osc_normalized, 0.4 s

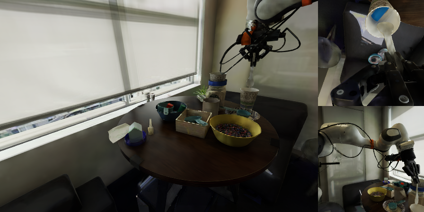R 547 -295 257, 1 -37 -93, 100 8 -2, 11. Camera 373 545 350, 69 -62 -38, -69 -72 -8

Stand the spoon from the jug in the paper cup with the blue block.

[-0.022, -0.047, -0.010, -0.003, 0.002, -0.001, 1.00]
